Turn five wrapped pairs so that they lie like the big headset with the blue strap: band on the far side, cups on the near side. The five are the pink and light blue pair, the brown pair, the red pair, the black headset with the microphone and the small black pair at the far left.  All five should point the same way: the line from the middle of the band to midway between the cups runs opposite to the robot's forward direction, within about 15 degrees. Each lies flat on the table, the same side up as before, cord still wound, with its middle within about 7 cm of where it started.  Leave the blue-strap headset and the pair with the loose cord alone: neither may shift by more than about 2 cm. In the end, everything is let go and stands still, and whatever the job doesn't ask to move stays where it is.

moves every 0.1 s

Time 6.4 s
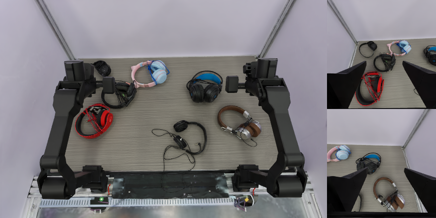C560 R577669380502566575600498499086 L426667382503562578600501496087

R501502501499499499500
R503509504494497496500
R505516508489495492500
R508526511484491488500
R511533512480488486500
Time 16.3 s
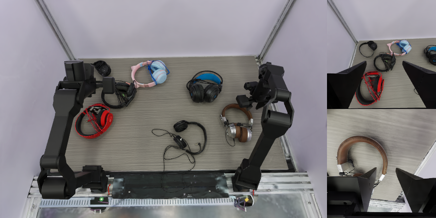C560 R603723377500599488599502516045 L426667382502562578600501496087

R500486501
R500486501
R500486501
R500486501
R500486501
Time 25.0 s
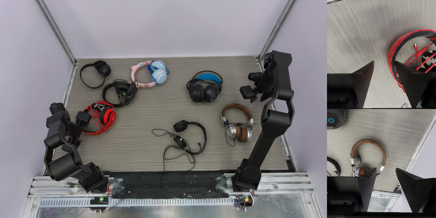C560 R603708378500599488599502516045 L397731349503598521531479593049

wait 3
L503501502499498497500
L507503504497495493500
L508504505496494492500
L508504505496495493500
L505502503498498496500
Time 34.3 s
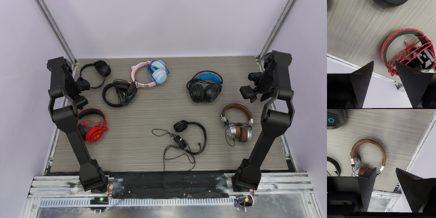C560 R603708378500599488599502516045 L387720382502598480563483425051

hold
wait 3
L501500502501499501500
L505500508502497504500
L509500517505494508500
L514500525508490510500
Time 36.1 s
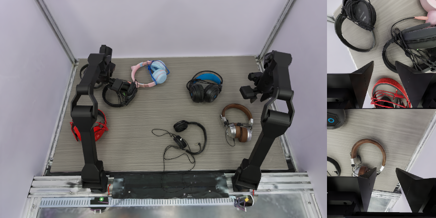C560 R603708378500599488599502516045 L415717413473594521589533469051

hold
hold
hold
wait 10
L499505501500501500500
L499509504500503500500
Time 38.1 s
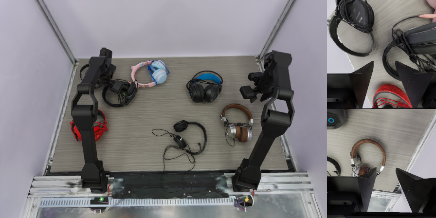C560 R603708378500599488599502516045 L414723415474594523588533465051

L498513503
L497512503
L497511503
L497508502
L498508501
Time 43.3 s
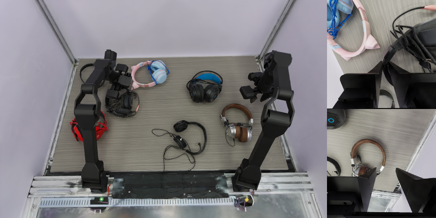C560 R603708378500599488599502516045 L438728418519595525469530410011

L512501500500520500490
L512500500500521500490
L512502500501520500490
L512501500501520500490
L512503499501518499490
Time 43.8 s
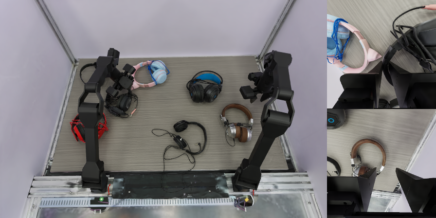C560 R603708378500599488599502516045 L443728418527595517440531426011

L510503500501517499490
L508507500501513499490
L505511500501508499490
L502511500500504499490
L501510500
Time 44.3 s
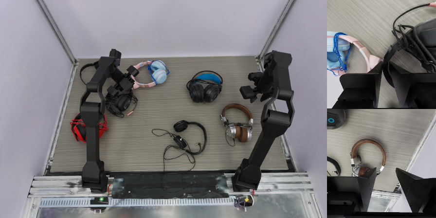C560 R603708378500599488599502516045 L446730418531594515430533437012

L500508500
L500507499
L500506499499500500516
L500506499499500500516
L500504499499500500514
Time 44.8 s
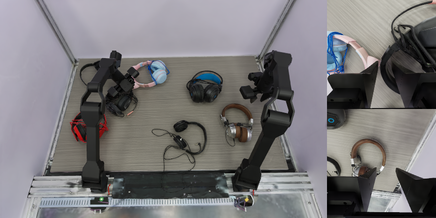C560 R603708378500599488599502516045 L446733418531594514429533437029

hold
hold
hold
hold
L498494499500500500522
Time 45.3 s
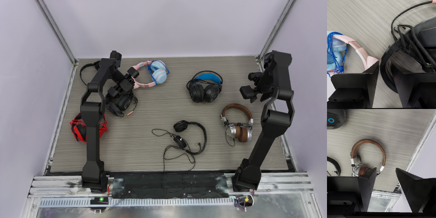C560 R603708378500599488599502516045 L446733418531594514429533437031

L496490498500500500522
L496488498500500500510
L496488498
L495488498
L496487498
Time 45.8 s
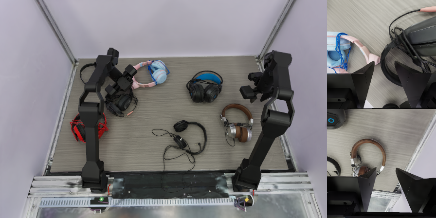C560 R603708378500599488599502516045 L444727417531594514430533437048

L496488498
L496488498
L496489497
L495487498
L497493499
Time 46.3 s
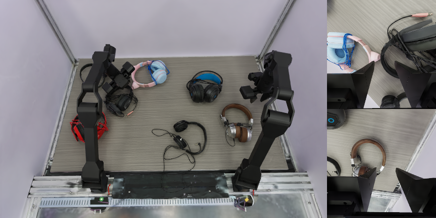C560 R603708378500599488599502516045 L442721417531594514430533437048

L499498500
hold
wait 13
L501500500500498500500
L500500500499496500500
L500500501499494500500
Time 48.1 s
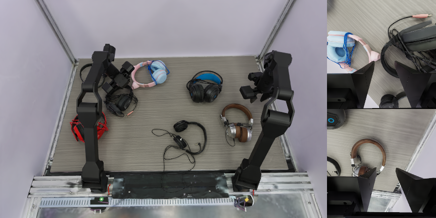C560 R603708378500599488599502516045 L442721417531594514432532435048

L501499503499491500500
L500500503498489500500
L501500503498487500500
L502499503499486500500
L501501504499484500500
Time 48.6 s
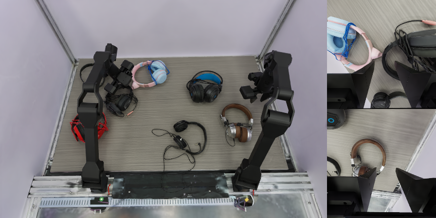C560 R603708378500599488599502516045 L443721418527595518446530421048

L500501504498482499500
L501500505498481499500
L501499505499480498500
L501499505499478498500
L502500504499477497500
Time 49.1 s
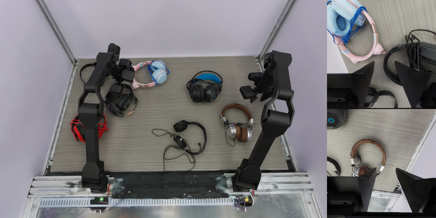C560 R603708378500599488599502516045 L443721420521595524477529407048

L501498505500476497500
L501499506500475496500
L502498506500475496500
L501498505501475495500
L501497505501474495500
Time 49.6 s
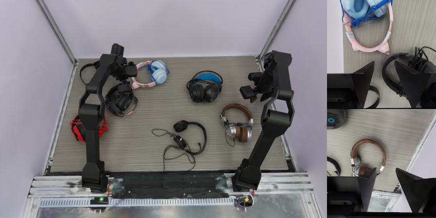C560 R603708378500599488599502516045 L445721423514594532519529406048

L502498506502474494500
L502498506502474494500
L502497505502474493500
L502496505503474492500
L502497505503475492500
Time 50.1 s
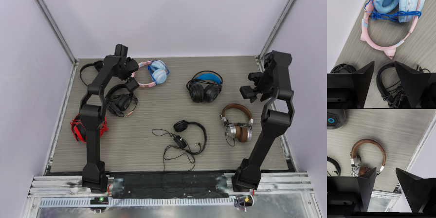C560 R603708378500599488599502516045 L446719425507591541561528426048

L502496505503475491500
L503495504504476491500
L503495504504477491500
L502495504505477491500
L502495504505478491500
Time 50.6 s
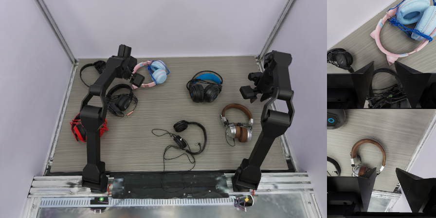C560 R603708378500599488599502516045 L447717428501587549589522459048

L502496503504480491500
L503496503504481491500
L502495503504482491500
L502496502504484491500
L501497502504486492500
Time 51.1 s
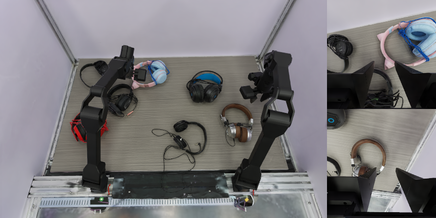C560 R603708378500599488599502516045 L449716429497584554599510490048

L502497502504487493500
L501497502503489494500
L501497501503491495500
L501497501502493496500
L500498501502494497500
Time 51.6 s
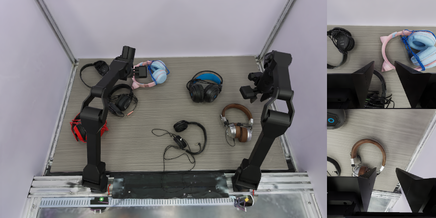C560 R603708378500599488599502516045 L449714430494581558600502506048

L501498501501496498500
hold
hold
hold
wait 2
L499505503499500499500
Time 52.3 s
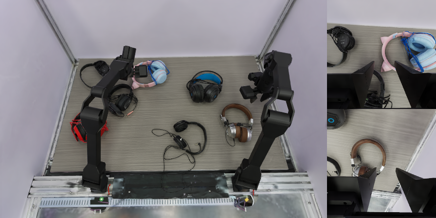C560 R603708378500599488599502516045 L449714430494581558600501509048

L498508507499501497500
L497511508498501496500
L498511508498501497500
L498510509498500497500
L498510508498500497500
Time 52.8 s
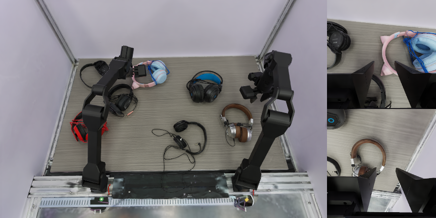C560 R603708378500599488599502516045 L448720434498583555600496508048

L498510508498500496500
L498511508498501497500
L498511508498501497500
L499511508498501497500
L500510508
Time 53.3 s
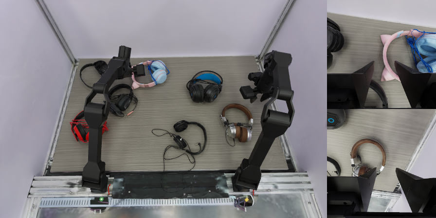C560 R603708378500599488599502516045 L447725438503585552599491508048

L500510508
L500511507
L501511508
L500506505
L501506504
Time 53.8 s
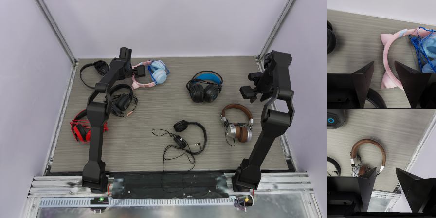C560 R603708378500599488599502516045 L447730441503585552599491508048

L501508505
L500507505
L501506504
L500506505
L501507505
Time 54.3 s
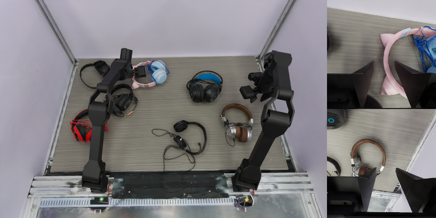C560 R603708378500599488599502516045 L447734443503585552599491508048

L501504503
L500503503
L500504503
L500504503
L500503502
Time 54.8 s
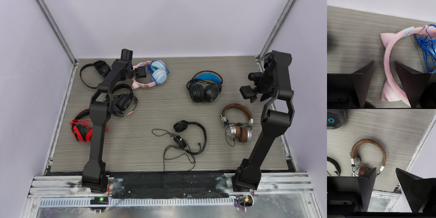C560 R603708378500599488599502516045 L447736444503585552599491508048

L502502502
L500502501500500500460
L501501500500500500460
L500499501500500500468
L501499500500500499488
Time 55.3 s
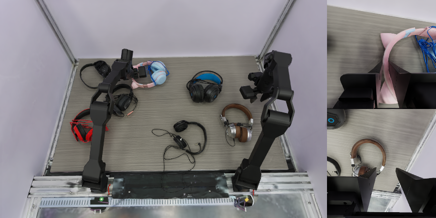C560 R603708378500599488599502516045 L448736445504585552599491508010

L500500500500500500490
L499502500500500500490
L501500500500500500490
L499497500
L499493500
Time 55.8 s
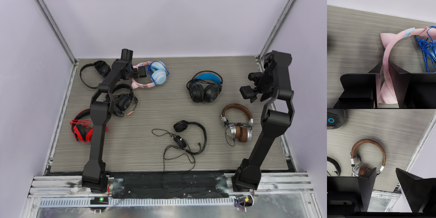C560 R603708378500599488599502516045 L448736445504586552599491508010

L499488500
L500486500
L501489500
L501495500
L500498501
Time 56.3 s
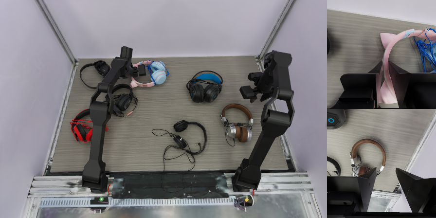C560 R603708378500599488599502516045 L447733444503586551599492508010

hold
L500497501
L500498500
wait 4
L505499499500502500491
L512500497500505500491
L516500497500506500491
L515500497500506500491
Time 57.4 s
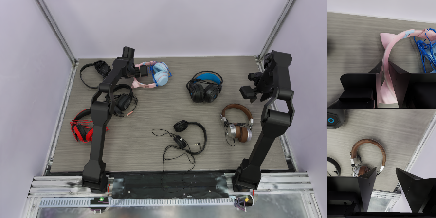C560 R603708378500599488599502516045 L452732444506586551600491502010

L514500497500506500491
L514500496500507500491
L515500495500509501490
L515499494500510501491
L515499494500511500491
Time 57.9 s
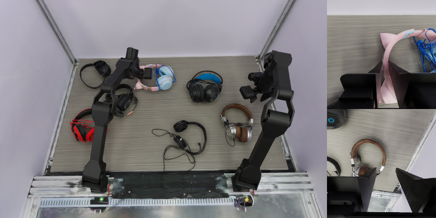C560 R603708378500599488599502516045 L459733441513586549599492488010

L513500493500512500491
L514501493500513500491
L513500493500513501491
L514500492500513501491
L514500491500513501491
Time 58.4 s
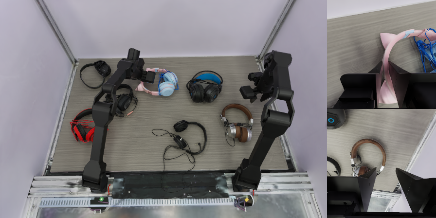C560 R603708378500599488599502516045 L465733437523586545594492467010

L513501492500513500491
L513500492500513500491
L512501492500514501491
L513500492500514501491
L514500491500514501491
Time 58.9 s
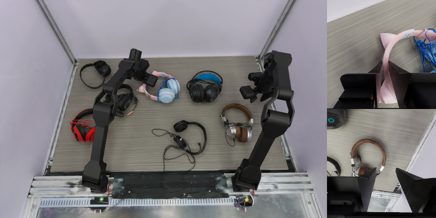C560 R603708378500599488599502516045 L471732433533586538584492446010

L514500491500514501491
L513500491500514500491
L512501492500513500491
L511502493500512500491
L511504493500512499491
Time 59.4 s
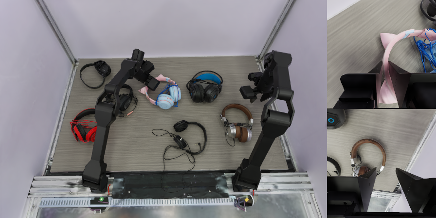C560 R603708378500599488599502516045 L477733429541586530570492429010

L508506495501509499491
L506508497501506500491
L503510499
L501508500
L500507499
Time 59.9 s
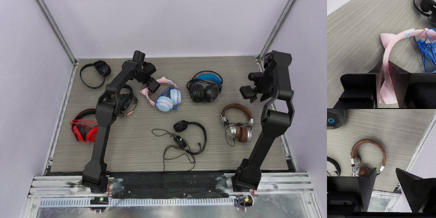C560 R603708378500599488599502516045 L479735428544585528564491424010

L500506499
L500504500499500500516
L500503499499500500516
L500503499500500500515
L500502499
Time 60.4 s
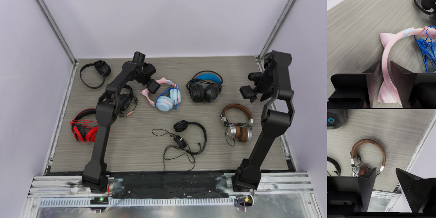C560 R603708378500599488599502516045 L479736428544585527564491424025

hold
hold
hold
L497497499500500501523
L495491497500500500523
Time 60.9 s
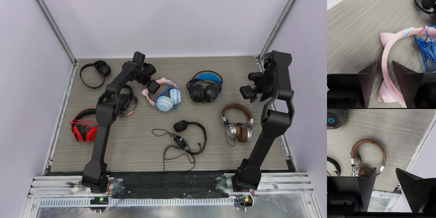C560 R603708378500599488599502516045 L478736428544586527564491424044

L493488496500500500511
L493487496
L494489495
L495489495
L494489495
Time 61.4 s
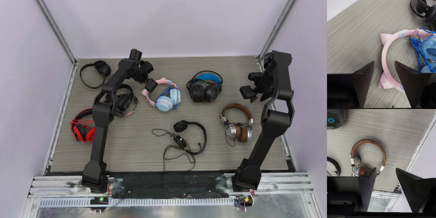C560 R603708378500599488599502516045 L475730426544586527564491424048

L494489495
L494488496
L493488496
L494488496
L494489496
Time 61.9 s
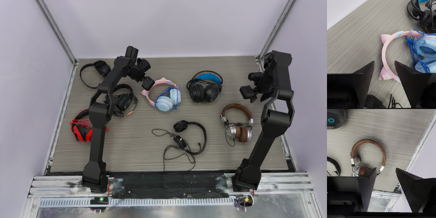C560 R603708378500599488599502516045 L472724424544586527564491424048

L494489496
L493488496
L493487496
L495488496
L496494497
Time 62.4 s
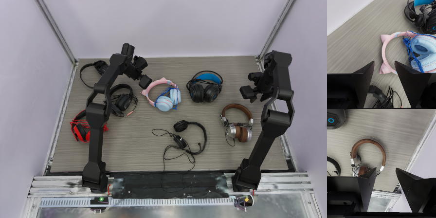C560 R603708378500599488599502516045 L469718422544586527564491424048

L499498499
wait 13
L500501499499499500500
L502501497498497501500
L503500496498495501500
L504500494497491501500
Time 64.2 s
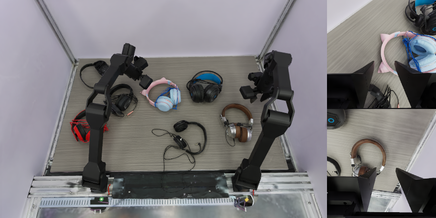C560 R603708378500599488599502516045 L470718421542587527568490427048

L504499491497488501500
L506499489496486501500
L507498488496485501500
L506498486497483501500
L505500484497480501500
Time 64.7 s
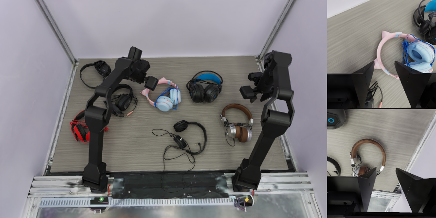C560 R603708378500599488599502516045 L473717415532589532584489448048

L505498483497478500500
L504498482498477500500
L503497481499477499500
L502498481500477498500
L502498480501476497500
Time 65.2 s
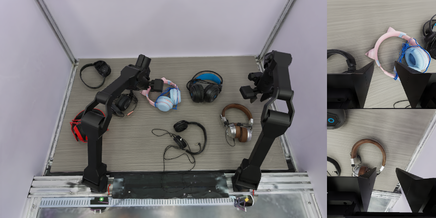C560 R603708378500599488599502516045 L475716406518590540598488484048

L500497480502476497500
L499497480503477497500
L498497481504478496500
L498498482504480495500
L497498483504481495500
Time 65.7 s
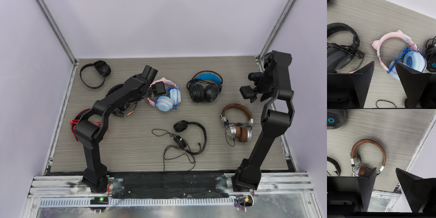C560 R603708378500599488599502516045 L475715397505586550596482520048

L497498484504482495500
L496497485505484495500
L497498488504487496500
L497499490503490497500
L498499493503493497500
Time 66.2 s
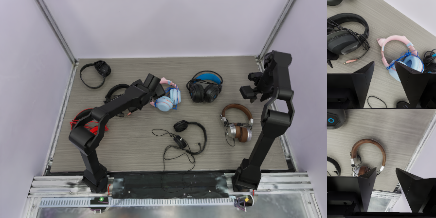C560 R603708378500599488599502516045 L473714391498582557588475540048

L498499496502496498500
hold
hold
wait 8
L499505502500498500483
L499510504500497500483
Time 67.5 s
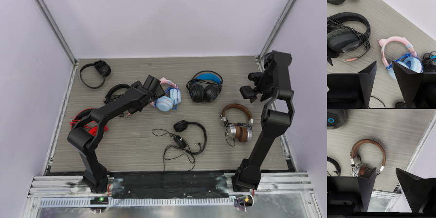C560 R603708378500599488599502516045 L473714391497582558586473543030

L500513505500498500495
L500513506500498500508
L499511507
L500511507
L499512507
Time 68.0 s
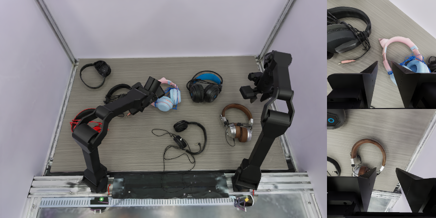C560 R603708378500599488599502516045 L472720394496581558585473545031

L500511508
L500511508
L499511509
L500510509
L500510508
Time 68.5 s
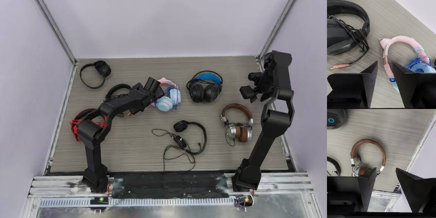C560 R603708378500599488599502516045 L472726397495582558585473545031

L500510508
L500510509
L500510508
L500509508
L500506505
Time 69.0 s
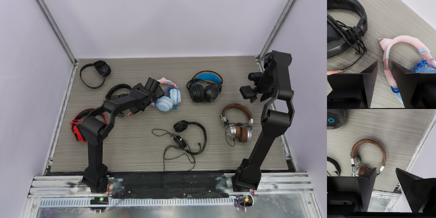C560 R603708378500599488599502516045 L472731401496582558585473545031

L501506505
L500506505
L500507505
L500504503
L500503504
